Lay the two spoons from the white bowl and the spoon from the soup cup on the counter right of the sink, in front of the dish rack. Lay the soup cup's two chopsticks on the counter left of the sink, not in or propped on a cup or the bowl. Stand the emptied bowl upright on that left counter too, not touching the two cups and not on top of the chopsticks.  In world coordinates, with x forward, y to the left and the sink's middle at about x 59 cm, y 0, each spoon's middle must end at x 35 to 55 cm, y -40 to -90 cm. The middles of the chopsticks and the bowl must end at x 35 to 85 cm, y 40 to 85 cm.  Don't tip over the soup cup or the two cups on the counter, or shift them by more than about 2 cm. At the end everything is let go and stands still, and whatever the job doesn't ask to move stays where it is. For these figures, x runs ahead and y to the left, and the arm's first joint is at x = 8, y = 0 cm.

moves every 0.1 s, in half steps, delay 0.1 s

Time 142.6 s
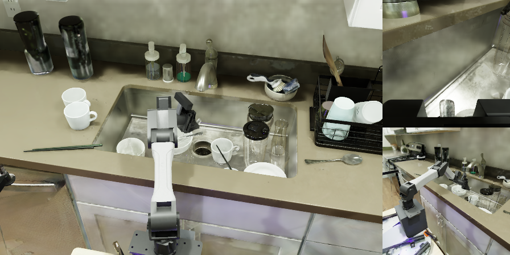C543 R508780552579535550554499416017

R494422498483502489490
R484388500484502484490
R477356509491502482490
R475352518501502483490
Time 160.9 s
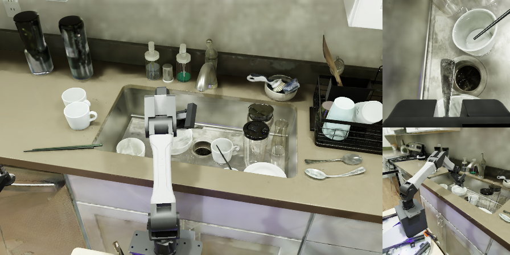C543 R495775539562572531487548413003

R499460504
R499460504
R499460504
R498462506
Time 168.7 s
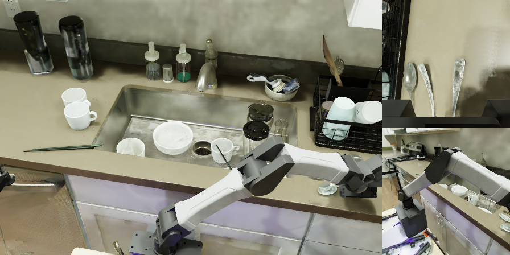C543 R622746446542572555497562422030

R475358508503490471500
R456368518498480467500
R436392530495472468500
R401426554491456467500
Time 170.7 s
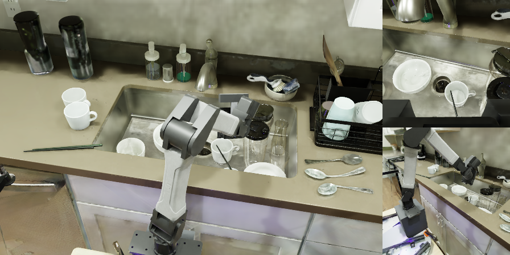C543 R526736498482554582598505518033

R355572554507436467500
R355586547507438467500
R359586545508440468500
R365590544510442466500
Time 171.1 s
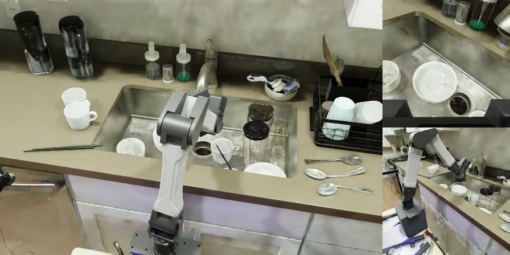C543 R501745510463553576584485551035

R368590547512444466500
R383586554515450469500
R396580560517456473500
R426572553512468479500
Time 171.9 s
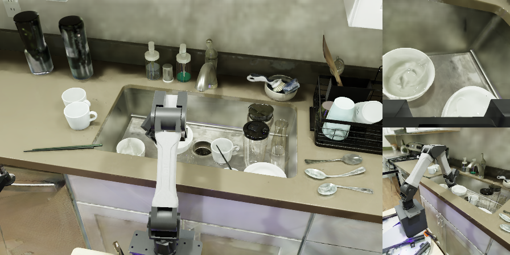C543 R467772522442557558549467581035

R497508513
R497504510
R498504509
R499506507
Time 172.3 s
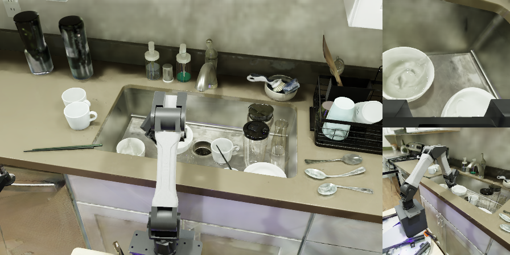C543 R467773523442557558548466581035

R499506507
R501506506
R500504503
hold
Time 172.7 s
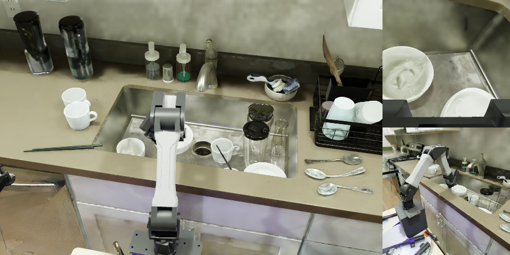C543 R467773524443558559548465580035

hold
hold
hold
R495510506
R493520512497498500500
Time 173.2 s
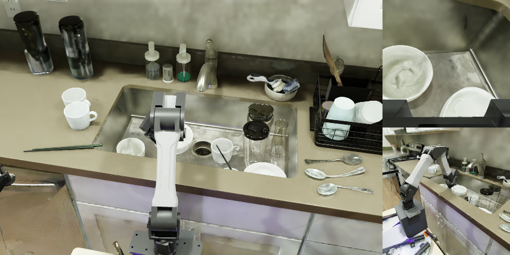C543 R467773524444558559548465580035

R490548518494498501500
R491568521492500501500
R494576513489500501500
R498572509490500500500
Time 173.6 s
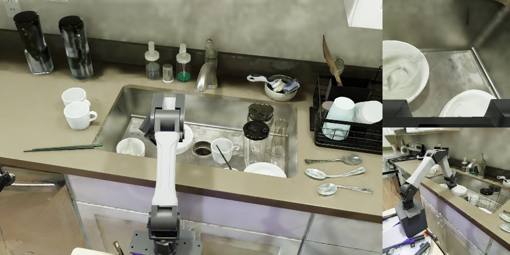C543 R466781528443558558547466581035

R501550506494500501500
R502532507
R500514503
R502504501
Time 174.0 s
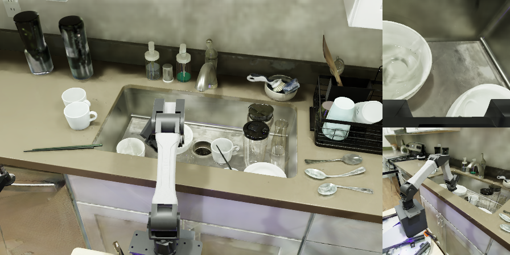C543 R465790529443560556547468582035

hold
hold
R500500500499500502465
R500500500499500502465
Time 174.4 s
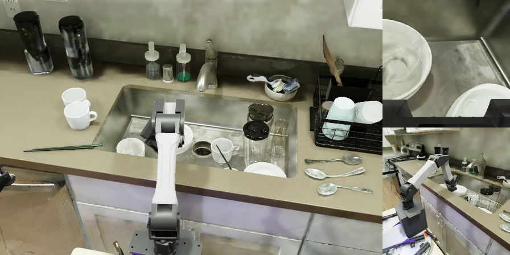C543 R465790529443560556547468582027

R500500500499500502480
R500498500499500502488
R500498500499500502488
R500498500500500500488
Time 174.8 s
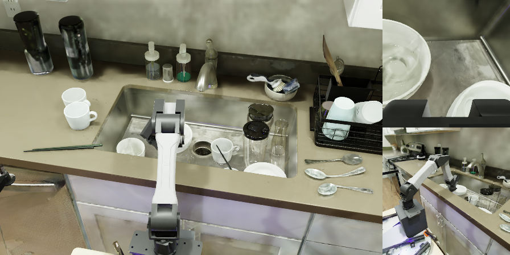C543 R466790529444561556548469582013

R500488500
R500480500
R500460497
R497438495
R494416492
R490396497
R490394510510500500490
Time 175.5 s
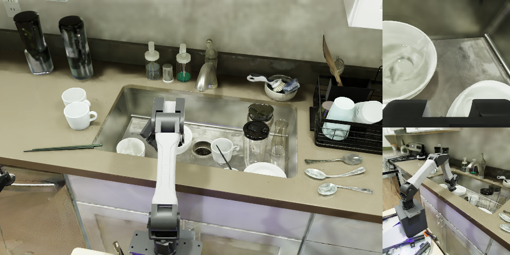C543 R465789525443564552548474584013

R488392524517500501490
R491396536521498499490
R493398541524498499490
R494398545525498498490
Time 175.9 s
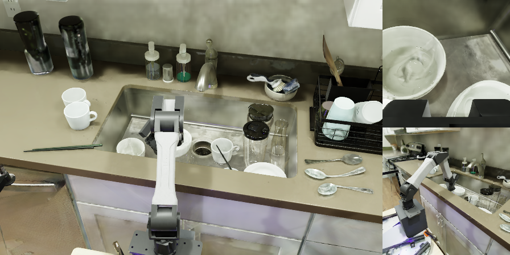C543 R465788521443566549549480585013

R493400546528498497490
R495400547528496497490
R495400547528496497490
R496400549528496497490
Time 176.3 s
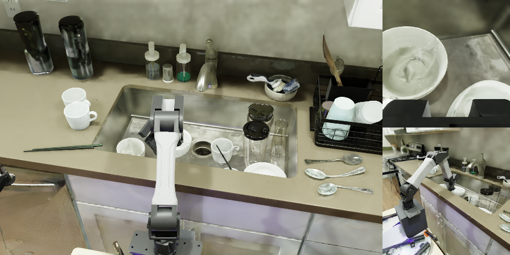C543 R464788521443567549550480585013

R498404550527496499490
R500414547525498498490
R502434538520498498490
R501462524513498497490
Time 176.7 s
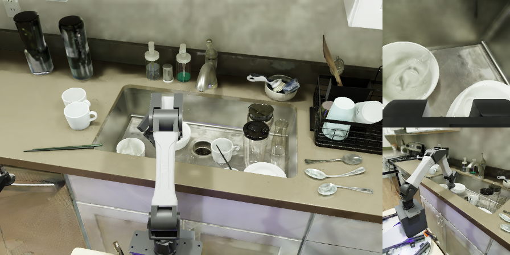C543 R464779525443563553549474583013

R502488510
R502504504
R502506501
R502506501
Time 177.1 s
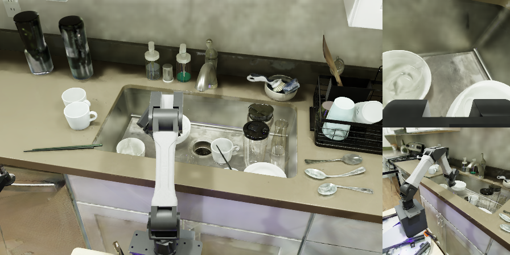C543 R464775527443561555549470582013

R502506501
R502506501
R502506501
R500506503
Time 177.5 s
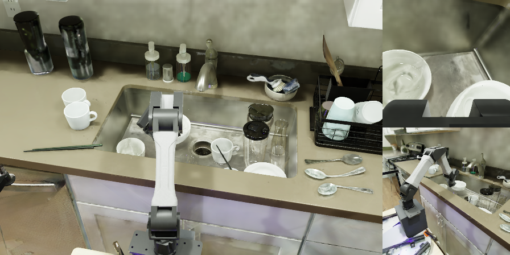C543 R464775527443561555548470582013

R500504503
R500504503
R500504503
R500506500
R501508498
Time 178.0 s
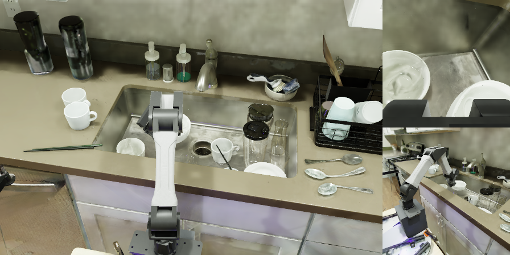C543 R464775527443561556548470582013

R500508497
R500508497
R495498496
R488486495498498499490
R469452493498494499490
R454416493501490498490
R432370498510486498490
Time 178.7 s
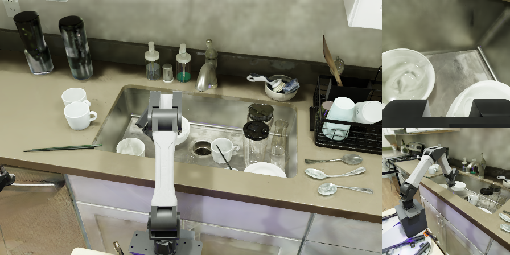C543 R461777523443566549546476585013

R419322511520484498490
R411296517527484499490
R408296515527484499490
R407314506524486499490
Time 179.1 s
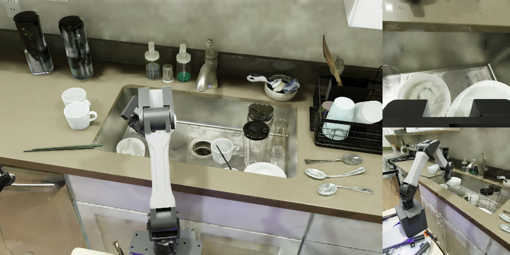C543 R449760521440566545538474589013

R407334493520486498490
R406352482515488497490
R403358477514488499490
R398356476516488500490
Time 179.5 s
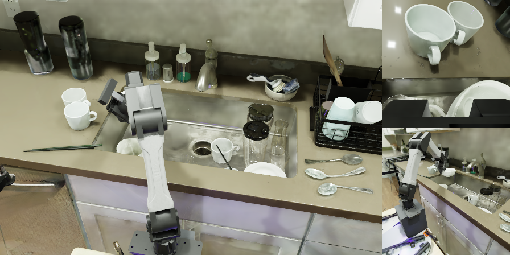C543 R430740518437566540526469592013

R395350476519490502490
R390350477519490505490
R388352473518490507490
R383368469515490507490
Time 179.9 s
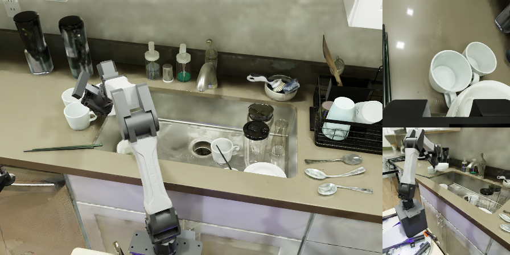C543 R413728513434567535516467593013

R380384466511492509490
R376410462508492509490
R373442463502492507490
R373488463495492503490
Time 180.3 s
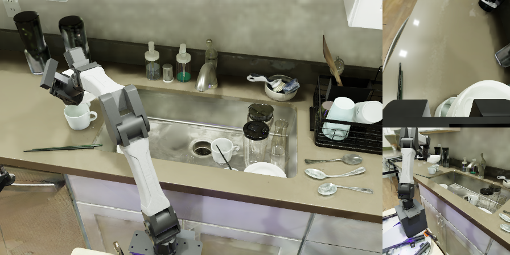C543 R391710505428561532508462592013

R374526461489494501490
R378556462484496500490
R383564466486498501490
R401570476489500501490
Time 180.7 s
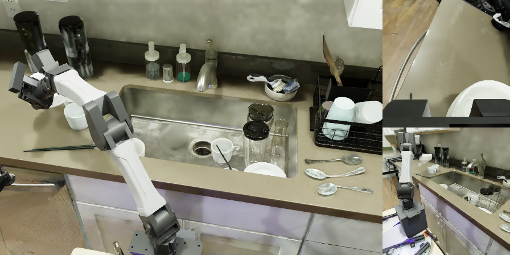C543 R367712497424561522499465594013

R417568484492502504490
R442572501495504503490
R460576514496506502490
R482574519497508500490
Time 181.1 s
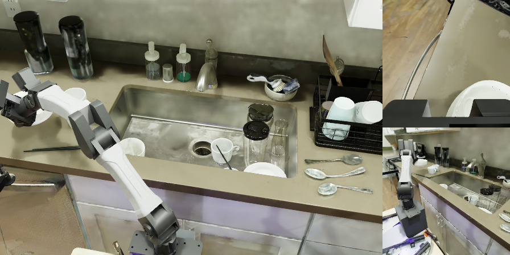C543 R353726492422561515495470595013

R495568519499510502490
R503554515500508500490
R509552508497508497490
R515552504495508493490
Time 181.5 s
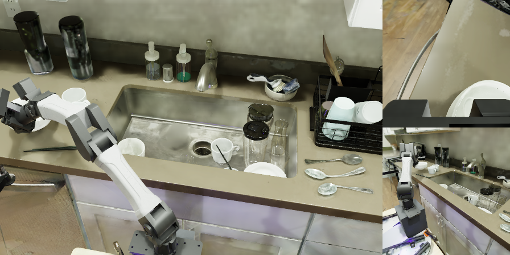C543 R349734494421559517496468595013

R516552503495508493490
R516548503494506492490
R514542501494506492490
R514534501494506495490
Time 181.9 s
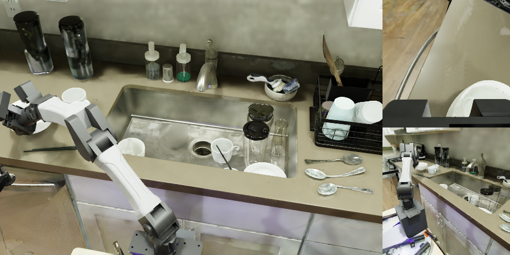C543 R349737494421559517497468595013

R513526503495506496490
R513522503495506496490
R513522503497506495490
R513522503495506496490
